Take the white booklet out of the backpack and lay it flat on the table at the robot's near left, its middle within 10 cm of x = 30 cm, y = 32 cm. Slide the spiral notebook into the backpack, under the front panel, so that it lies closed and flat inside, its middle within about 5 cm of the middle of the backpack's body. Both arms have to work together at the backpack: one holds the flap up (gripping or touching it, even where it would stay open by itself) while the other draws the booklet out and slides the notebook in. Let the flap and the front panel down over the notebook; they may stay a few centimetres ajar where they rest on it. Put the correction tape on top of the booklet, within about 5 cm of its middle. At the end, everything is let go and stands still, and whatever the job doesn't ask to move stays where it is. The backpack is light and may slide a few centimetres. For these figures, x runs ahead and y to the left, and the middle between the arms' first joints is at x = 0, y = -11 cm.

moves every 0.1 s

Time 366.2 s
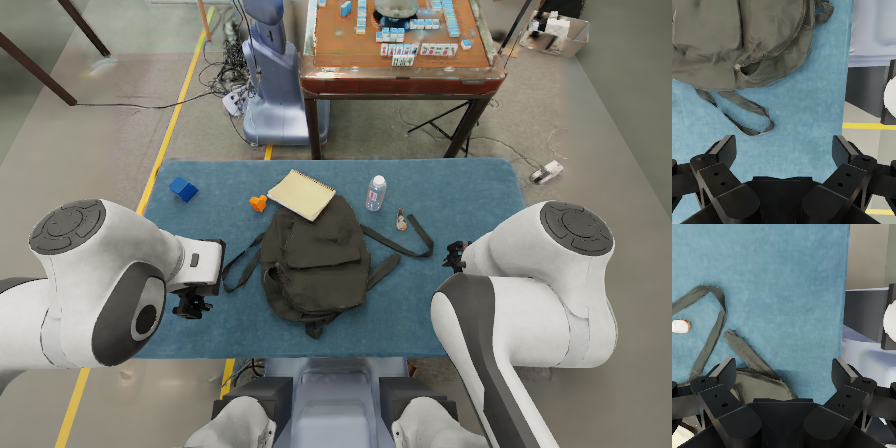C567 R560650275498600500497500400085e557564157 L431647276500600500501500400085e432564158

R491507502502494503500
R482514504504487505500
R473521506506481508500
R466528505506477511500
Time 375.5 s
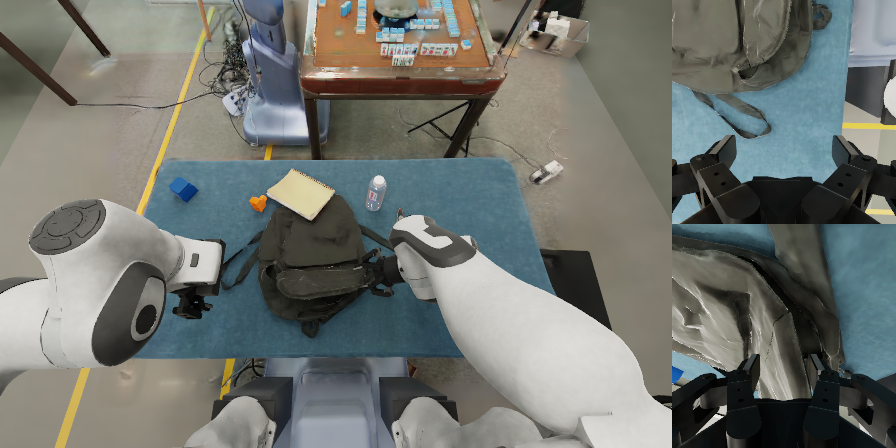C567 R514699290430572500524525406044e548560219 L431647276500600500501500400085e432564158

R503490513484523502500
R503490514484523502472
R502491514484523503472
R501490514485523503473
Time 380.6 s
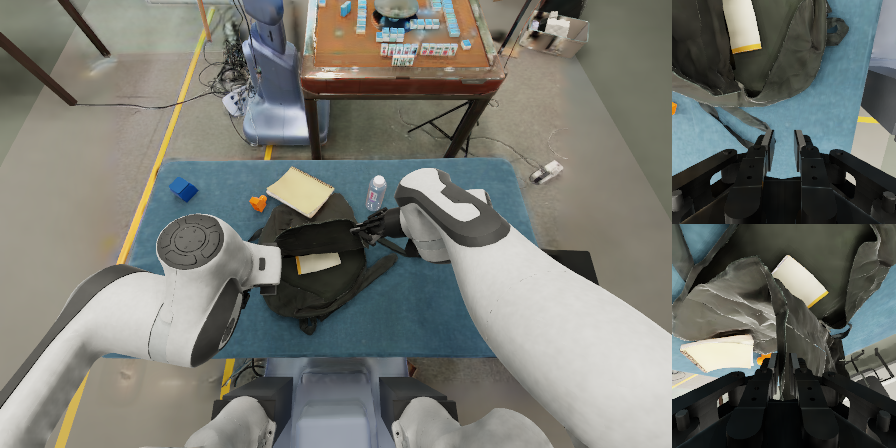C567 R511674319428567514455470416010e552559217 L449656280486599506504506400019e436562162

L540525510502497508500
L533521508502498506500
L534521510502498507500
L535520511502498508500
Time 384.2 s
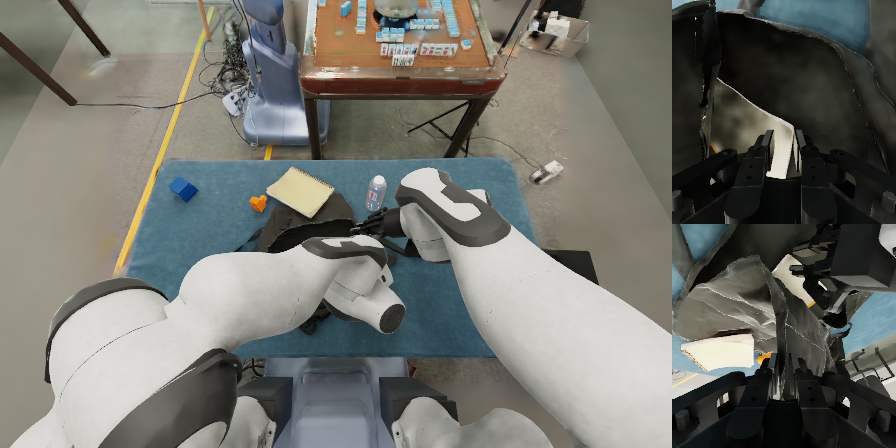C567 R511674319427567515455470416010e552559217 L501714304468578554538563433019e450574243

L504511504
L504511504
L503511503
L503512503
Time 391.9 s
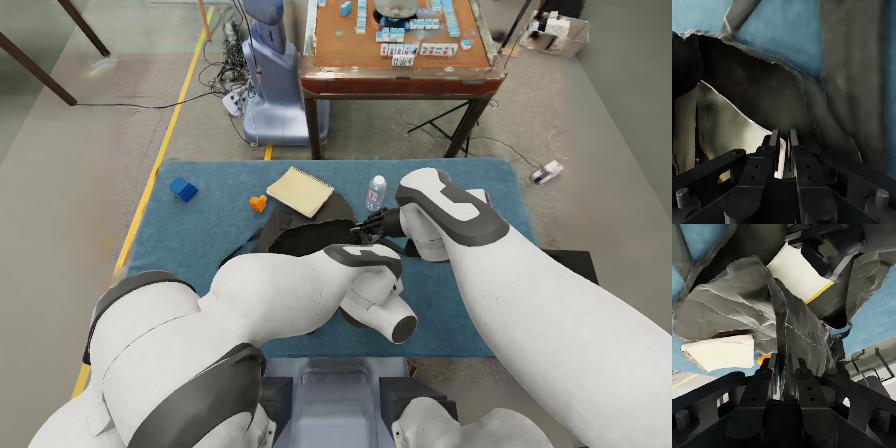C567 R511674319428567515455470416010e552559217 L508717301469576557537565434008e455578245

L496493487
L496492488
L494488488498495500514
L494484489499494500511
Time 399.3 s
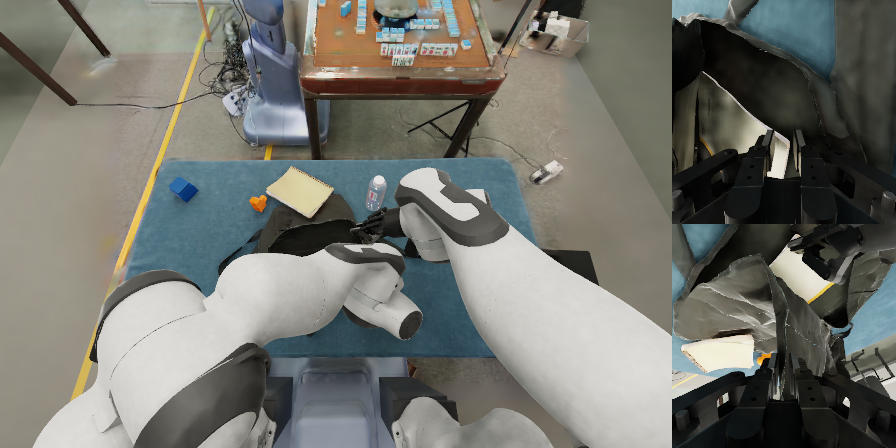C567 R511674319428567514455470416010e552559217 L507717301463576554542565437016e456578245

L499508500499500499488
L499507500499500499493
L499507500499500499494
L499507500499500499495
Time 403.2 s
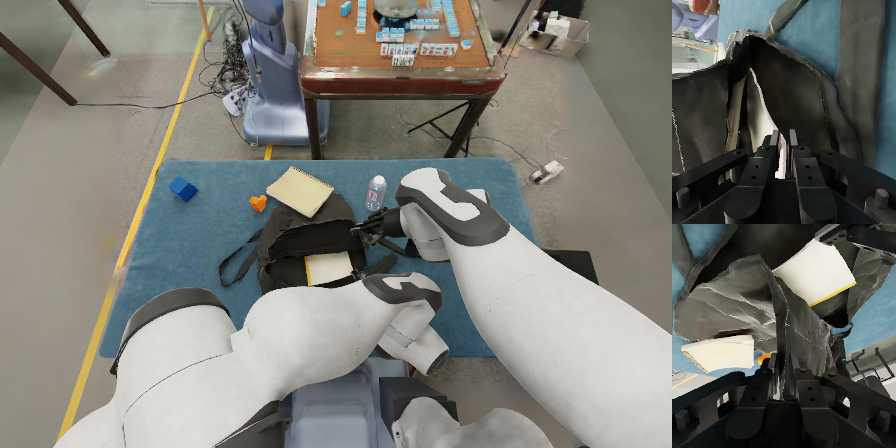C567 R511674319428567515455470416010e552559217 L513703293455559567534581451007e463574236

L492417474495500497493
L490420475492501495493
L487425478491502494493
L484445485494502497493
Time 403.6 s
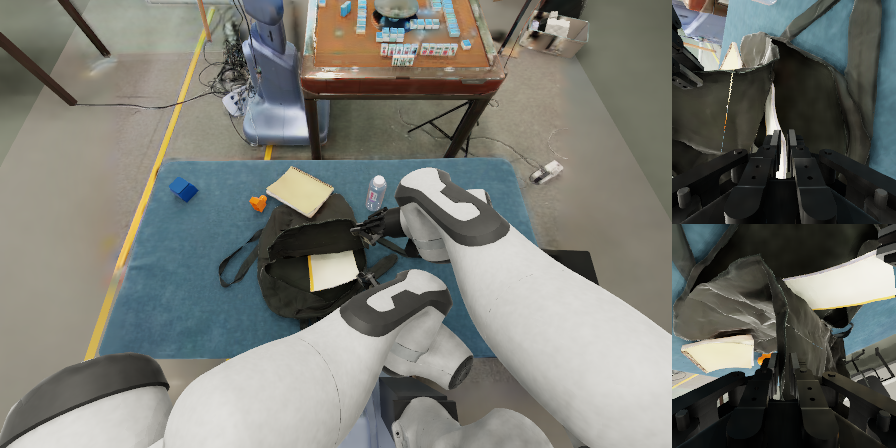C567 R511674319428567515455470416010e552559217 L515686288458566562538575446006e457564221

L482465490497502499494
L483483492
L486495492
L488497493
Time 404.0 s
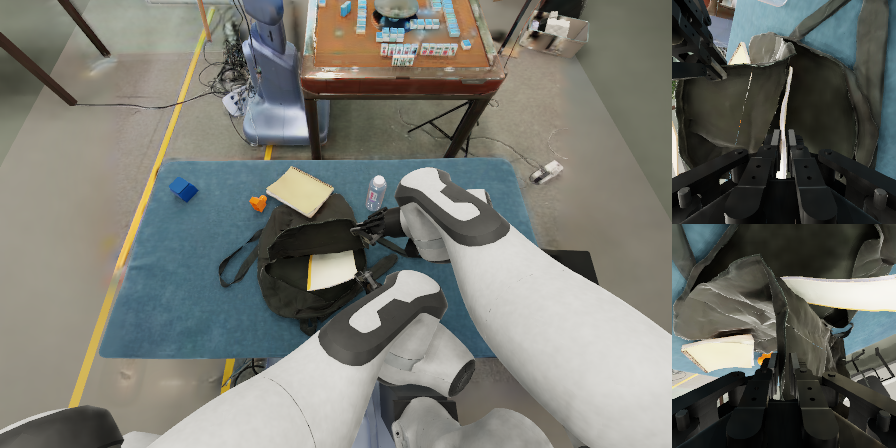C567 R511674319428567515455470416010e552559217 L513678287460568561539574444006e453560211

L490496494
L492494496
L493492497
L495493498
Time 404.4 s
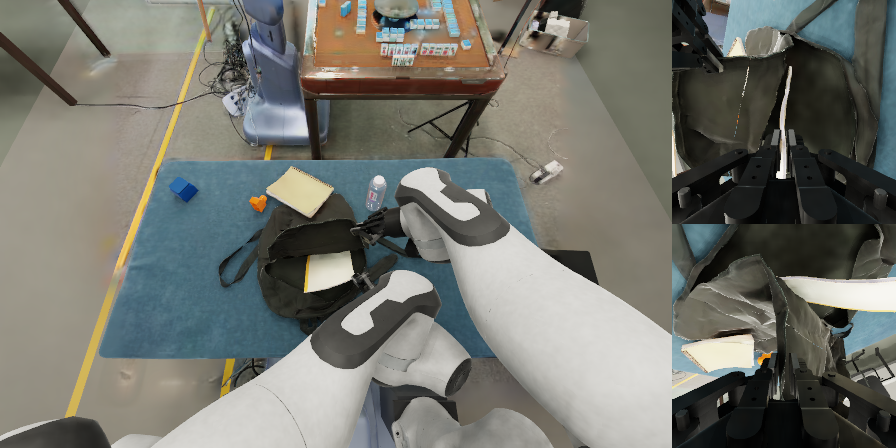C567 R511674319428567515455470416010e552559217 L511678286459569560538573443005e452559209

L498495499
L500497499
hold
L502502500
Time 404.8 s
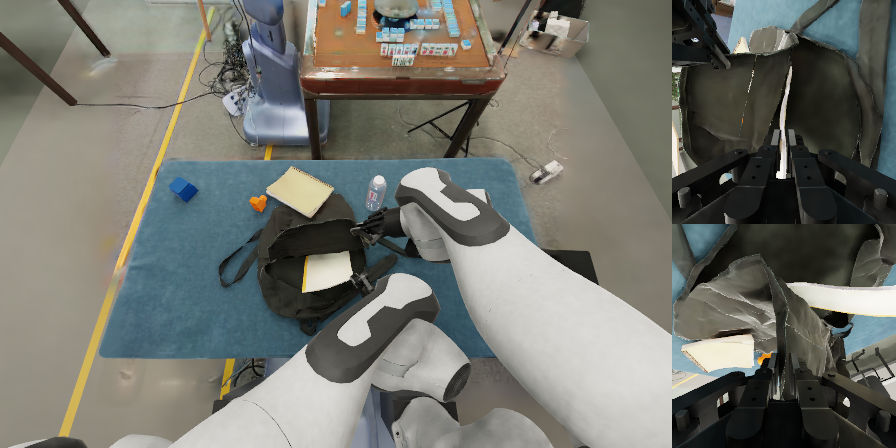C567 R511674319428567515455470416010e552559217 L510676285460568561538573443005e451559207

L502502501
L502502501
L502502501
L502502501
L502502501
L502502501
L502502501
L502502501
L502502501
L502502501
L502502501
L501502501
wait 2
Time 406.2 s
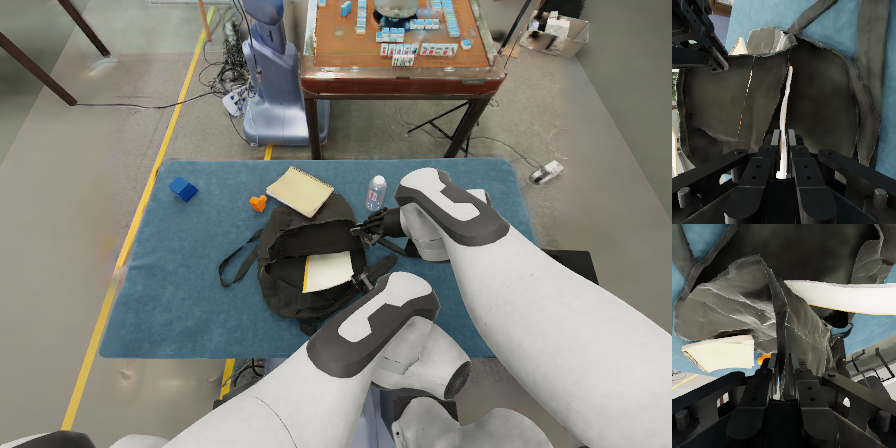C567 R511674319428568515455470416010e552559217 L511677285460569560538573443005e451559208

hold
hold
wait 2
L492489496496497497494
L483479492491493493494
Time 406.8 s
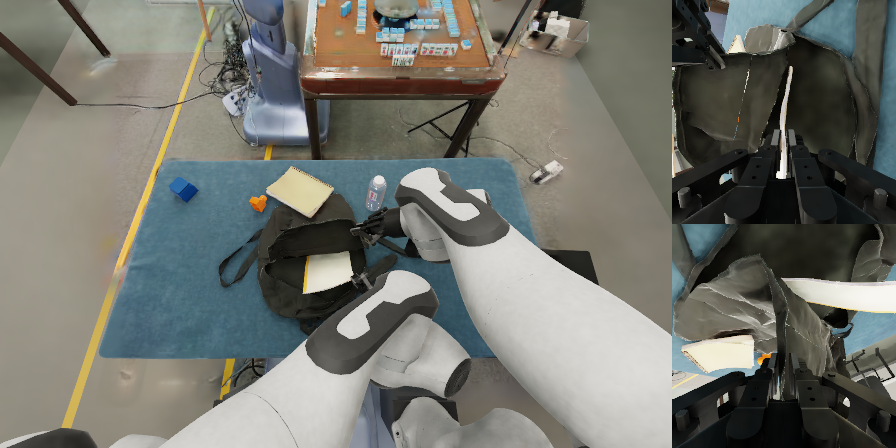C567 R511674319428568515455470416010e552559217 L511678284459571557540570441005e450558206

L473467489487490489494
L464454490487488486494
L454446490488487485494
L447442489490487485494
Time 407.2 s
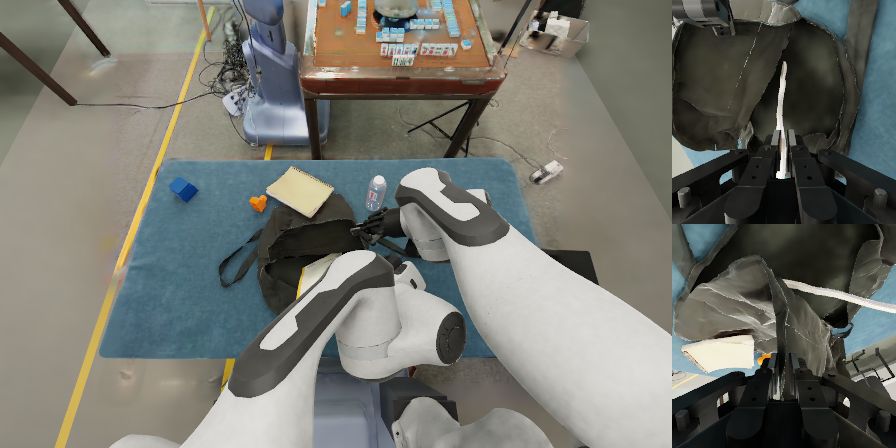C567 R511674319428568515455470416010e552559217 L504667282463585537556552436005e445557193

L440441488493487487494
L437443487494487488494
L438457485496489492494
L441471486498490494494
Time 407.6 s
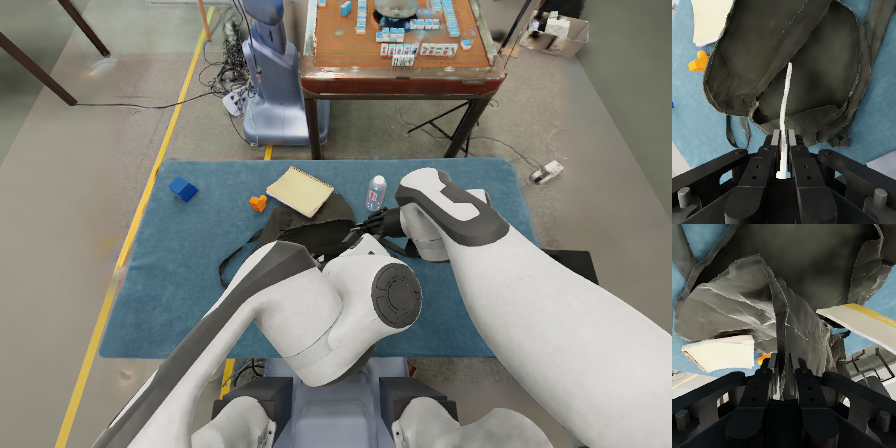C567 R511674319428568515455470416010e552559217 L489652282468591525568540439005e436557177

L445482486500491496494
L460492487500493498494
L460498487500493499494
L457500489501493499494
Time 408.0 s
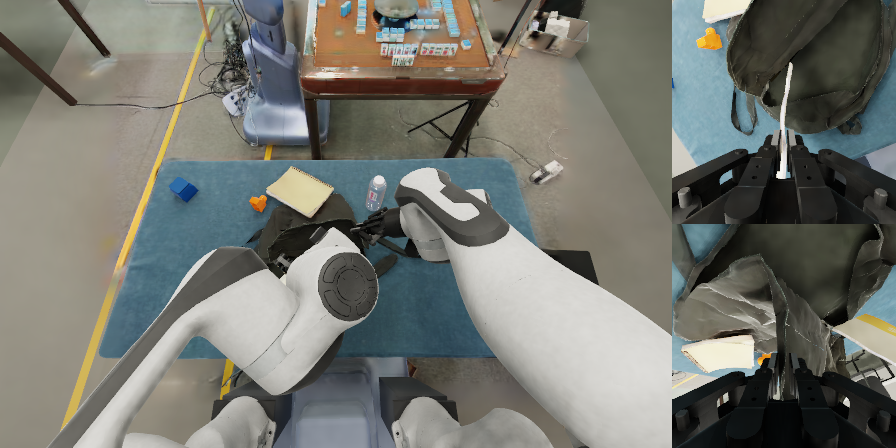C567 R511674319428568515455470416010e552559217 L476648281469593522574538444005e432559169

L450501490501492499494
L456500491501493499494
L452499491502493500494
L450499491502492500494
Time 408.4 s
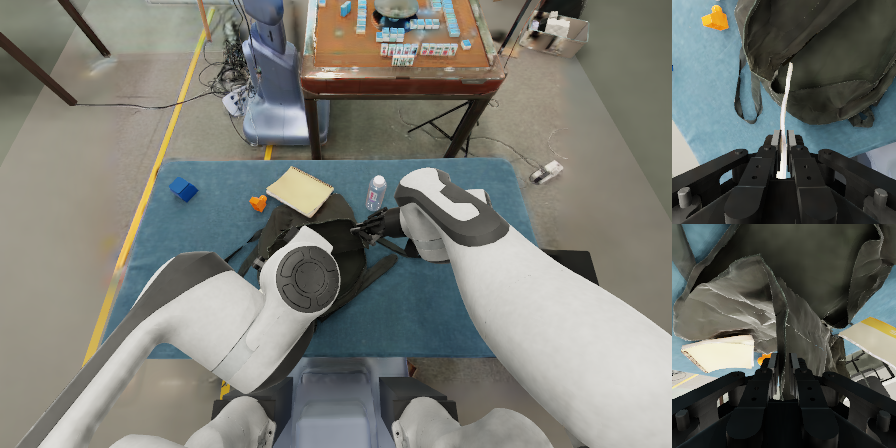C567 R511674319428568515455470416010e552559217 L464649280469593518578536450005e430561164

L445499491502492501494
L454499492502493501494
L452499492503493501494
L450499492503493502494
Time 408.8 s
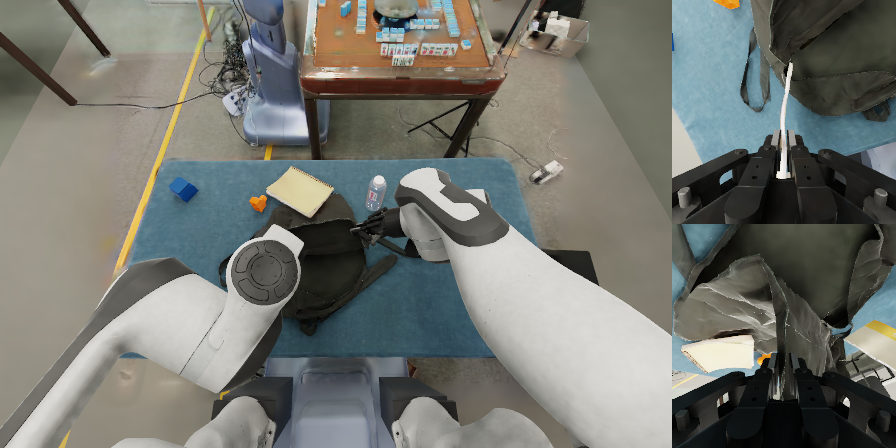C567 R511674319428568515455470416010e552559217 L454649279469594515582535454005e429562161

L444499492503492502494
L453499493503494502494
L451499493503494502494
L450499493504494503494
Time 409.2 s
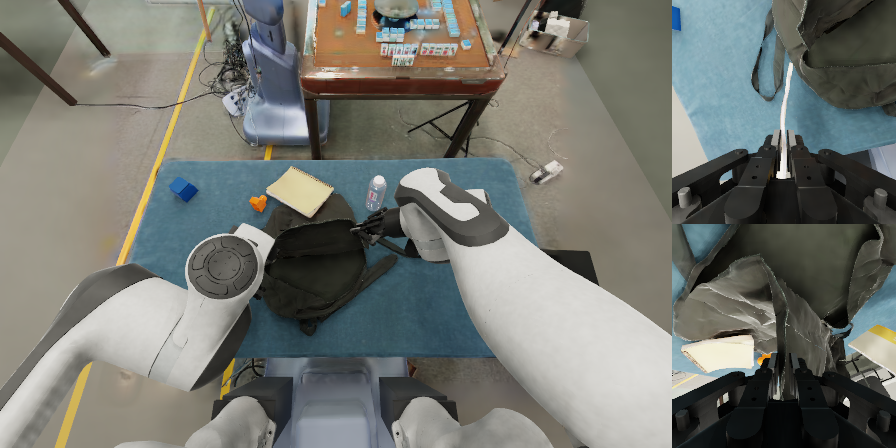C567 R511674319428568515455470416010e552559217 L442650279468594513585534460005e430564157

L445499493504493503494
L455499493504494503494
L454500493504494502494
L452500493504494502494
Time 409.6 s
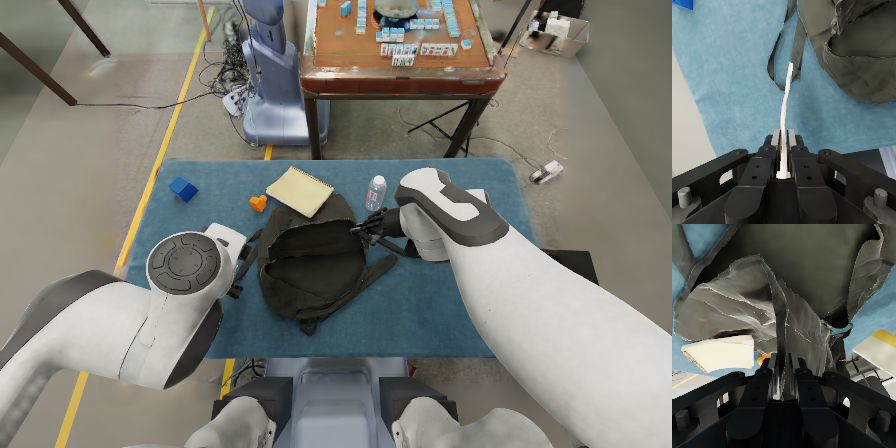C567 R511674319428568515455470416010e552559217 L430650278467594510587535466005e431565155

L447501494504493502494
L456500494503494502494
L455500494503494502494
L454500494503494503494
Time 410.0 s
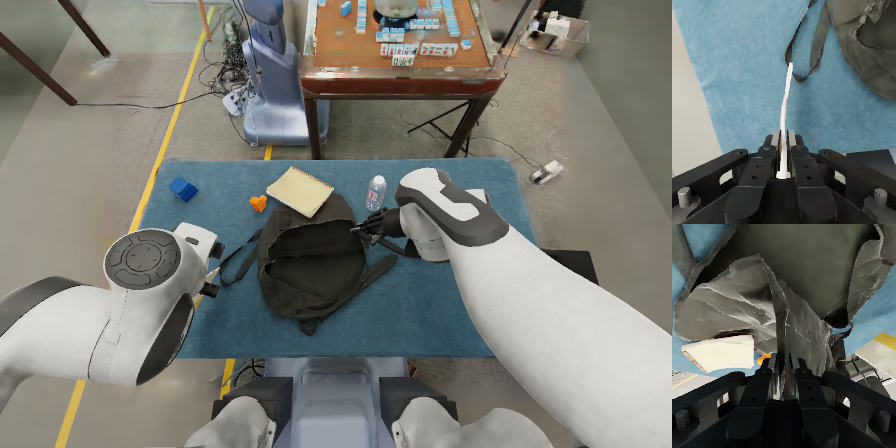C567 R511674319428568515455470416010e552559217 L417650277466594508590535473005e433565155

L449501494503493503494
L458502494503494502494
L457502494503494502494
L455503495502494502494
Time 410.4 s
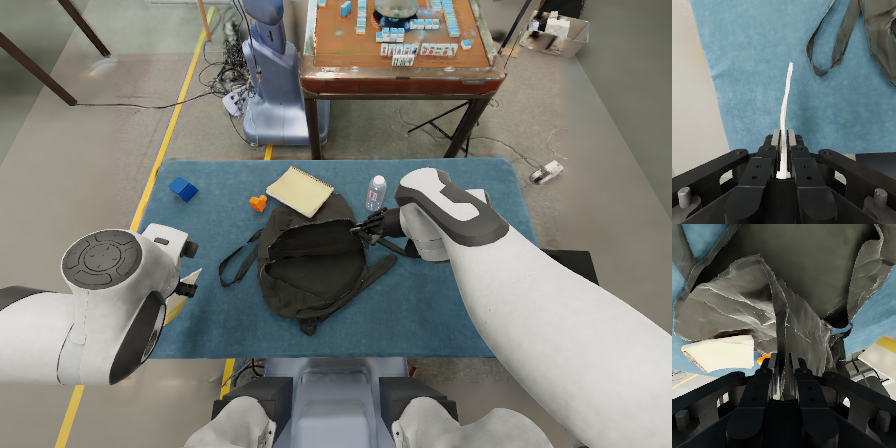C567 R511674319428568515455470416010e552559217 L405650276465594507591535479005e435565155

L450503495502493503494
L459504496501494502494
L460512497501494504494e505494513
L460519498501494505494e504491519
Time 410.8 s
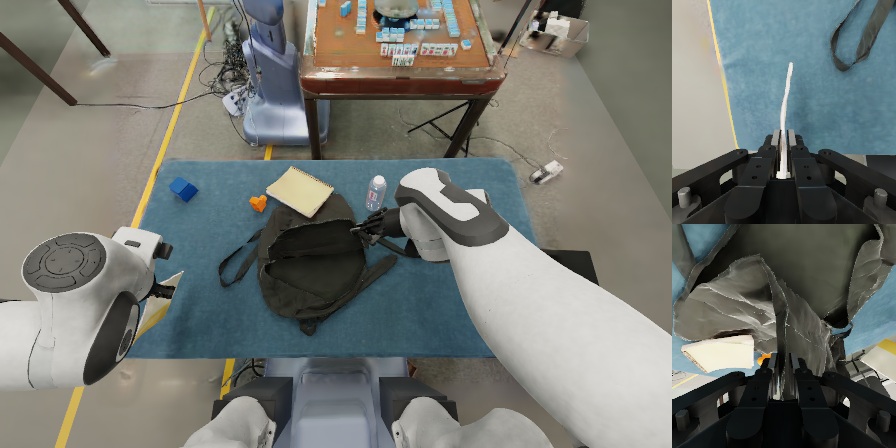C567 R511674319428568515455470416010e552559217 L393651275464593506592536485005e437565157

L462522499501493505494
L476534498501494507494
L491542498501495509494
L501540498502497509494
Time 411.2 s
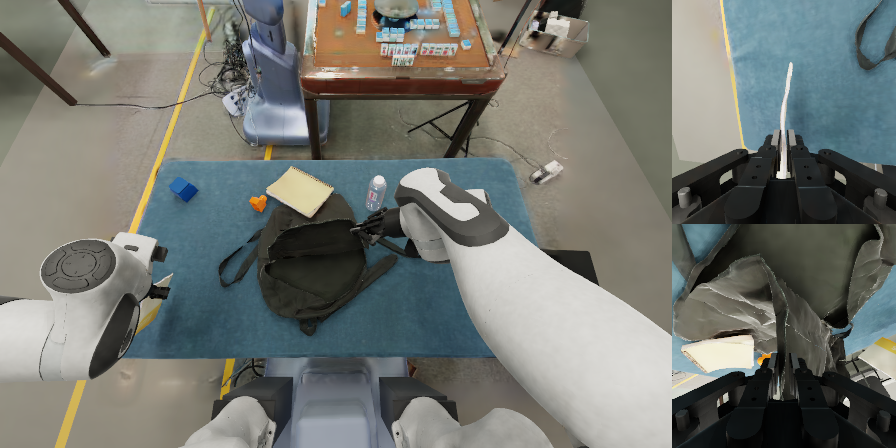C567 R511674319428568515455470416010e552559217 L387660275459591504590541489005e437562162

L513540497502498511494
L519538496502498514494
L520534495503499515494
L524534494503499517494
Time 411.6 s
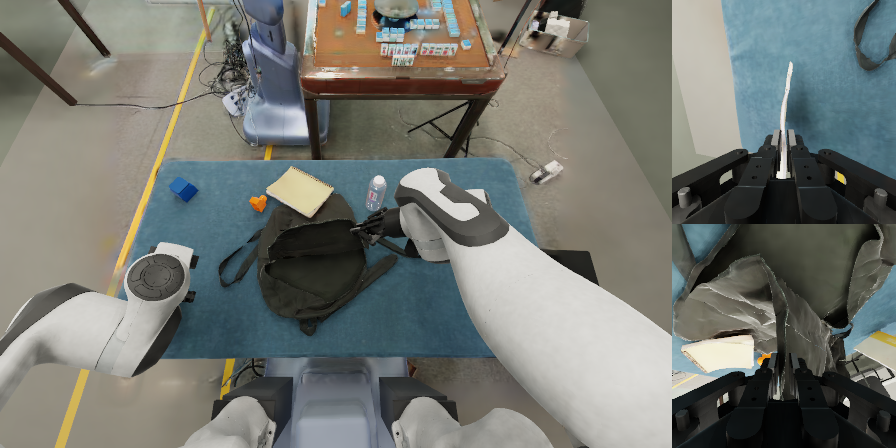C567 R511674319428568515455470416010e552559217 L393670275448585505585552490005e440560168

L526535494503499519494
L524534493503499518494
L524538494503499518494
L523541493502499518494
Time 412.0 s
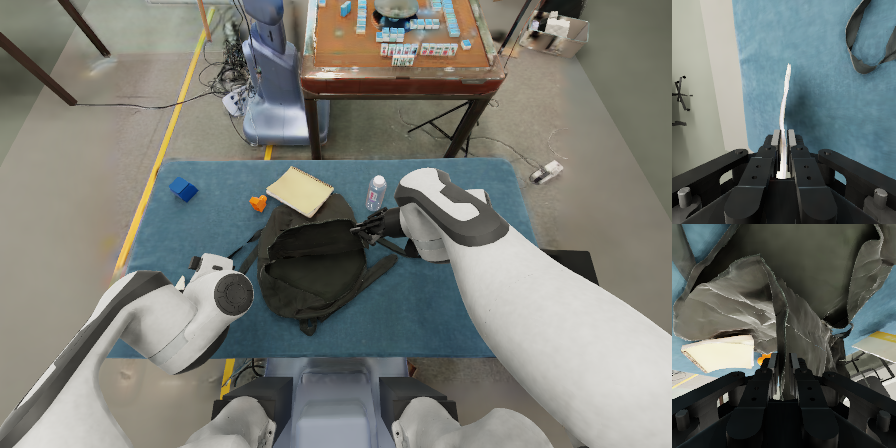C567 R511674319428568515455470416010e552559217 L401677274435575508575566491005e443559174

L521542493501498517494
L520546494501498516494
L519548497501498515494
L517546499501497513494
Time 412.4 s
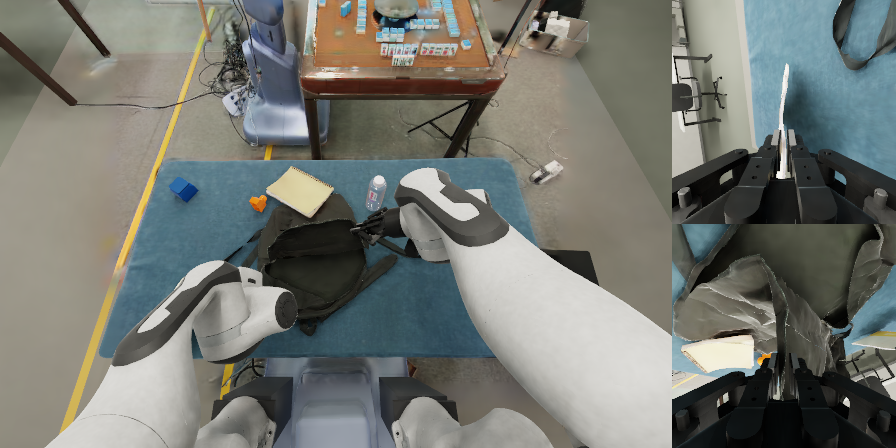C567 R511674319428568515455470416010e552559217 L408687272422561511561579493005e444556191

L517550500500497511494
L517553501500497510494
L515549500500497508494
L514551499500497506494
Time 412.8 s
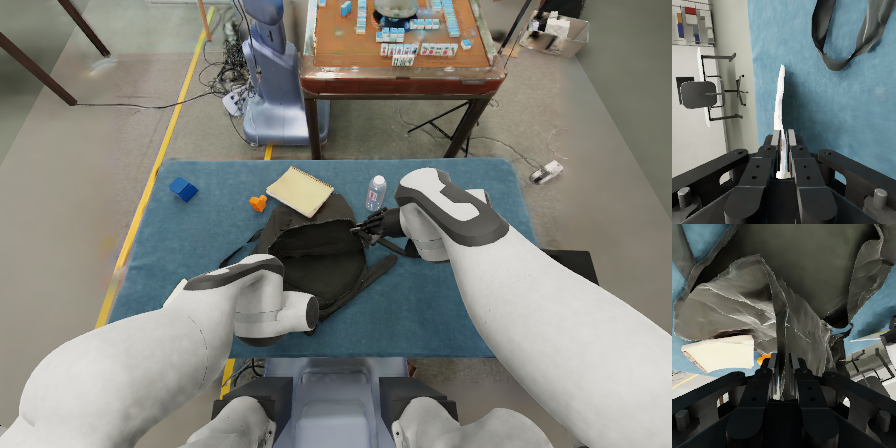C567 R511674319428568515455470416010e552559217 L412699272413549510549587494005e438560221

L514549498501498505494
L511538499501499504494
L508534499501499501494
L506530500e499523534
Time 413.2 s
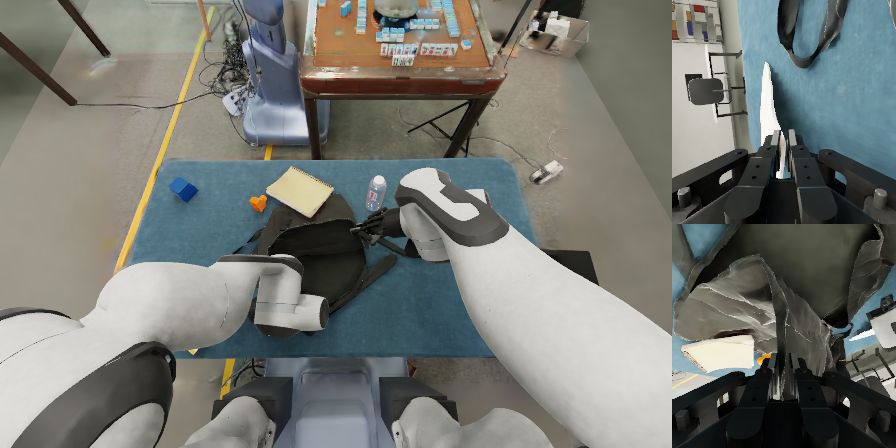C567 R511674319428568515455470416010e552559217 L416710271411545509545589493006e434569239

L503521501
L504518502502500496494
L505517501502500494494
L505515501502500493494
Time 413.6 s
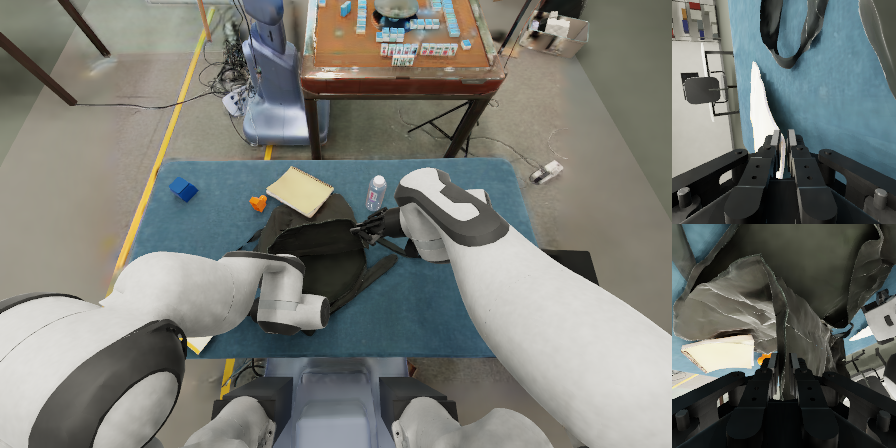C567 R511674319428568515455470416010e552559217 L416714271412547508546588493006e434572243

L508512501502500493516
L510510500502500493516
L512508500502500493516
L512505499502500494506
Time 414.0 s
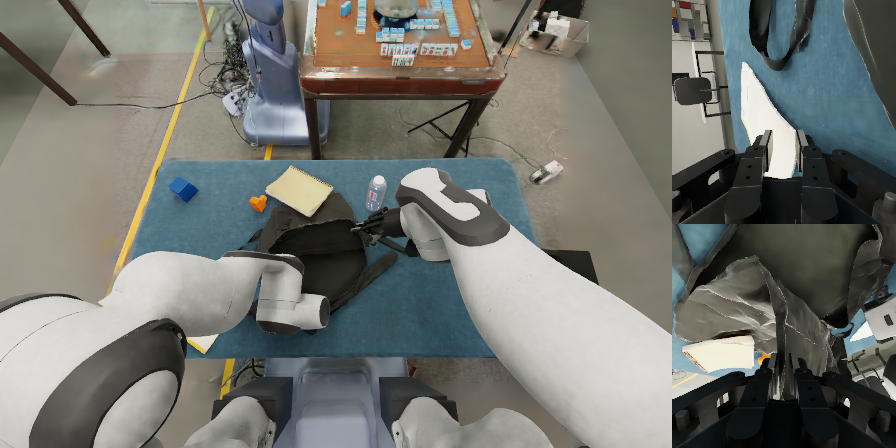C567 R511674319428567515455471416010e552559217 L418716271414550508550586493022e434572244

L513503499502500494500
L512502499502500495500
R498500499 L511501499502500495500
R498500499 L509499499502500496500
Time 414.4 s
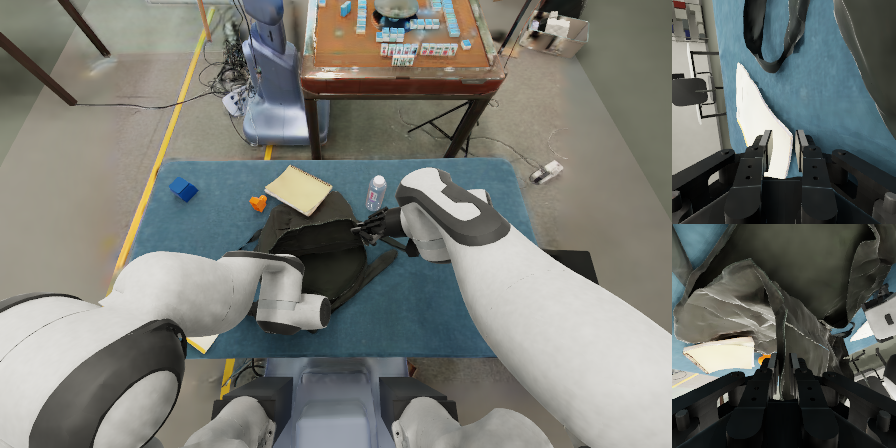C567 R512674319428567515455471416010e552559217 L419717271415552508552585493022e434572244

R498500499 L508499499502500496500
R498500499 L507498499502500497500
R498500499 L507498499502500497500
R498500499 L506498499502500497500
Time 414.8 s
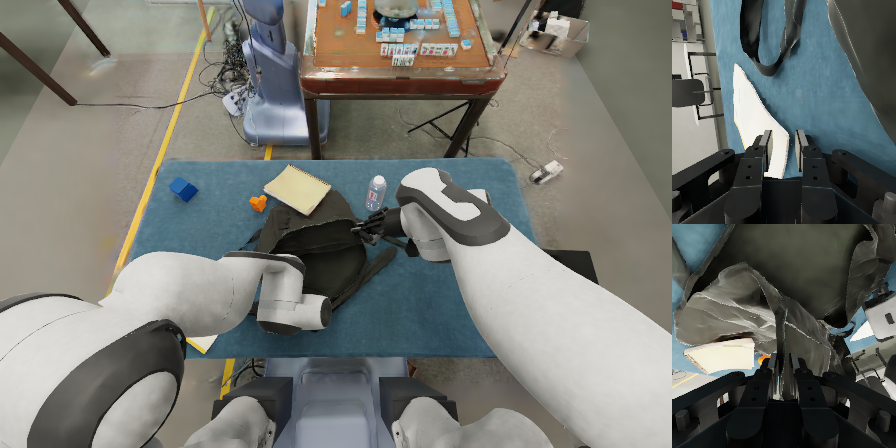C567 R512674319428567515455471416010e552559217 L420717271416553508553585493022e434572243

R498500499 L504497499
R498500499 L501497498
R498500499 L499496498
R498500499 L498497498
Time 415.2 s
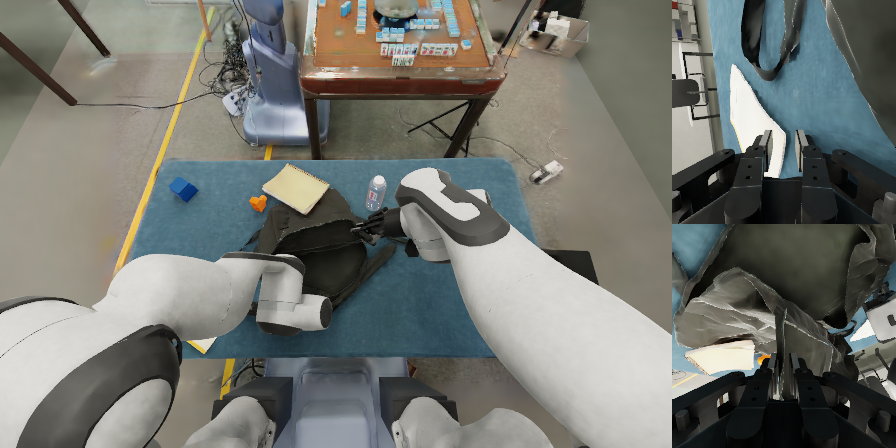C567 R511674319428567515455471416010e552559217 L421717271417555509555583494022e434571242

L498498498
L499499499
hold
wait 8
L502484501
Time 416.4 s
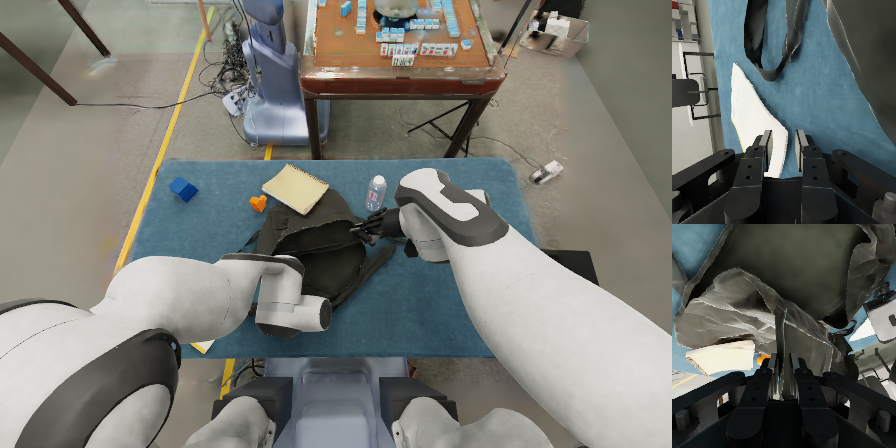C567 R511674319428567515455470416010e552559217 L421717270417555509555583495022e434570240

L504468502
L497452516502497496500
L488440531505496491500
L473438545508493485500
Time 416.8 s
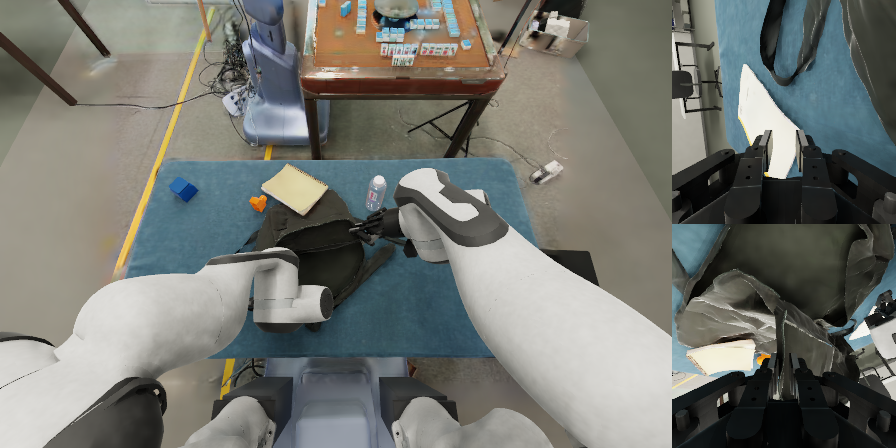C567 R510674319427567514455469416011e552559217 L423707275420560506560580499022e436564229

R503500500 L459439549510490483500
R504501501 L452445549510489482478
R504501501 L452452547509488481478
R504501501 L462464544508489482480
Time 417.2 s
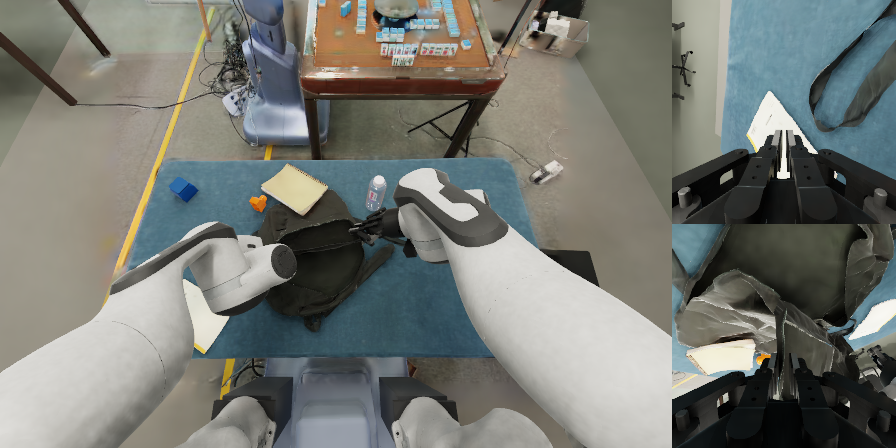C567 R510674319427567514455469416010e552559217 L412689291432573505573567516003e438557209

R504501501 L472474543506490483495
R504501501 L480482541505491485500
R503501501 L489490542504492485500
R503501500 L493494545504492485500
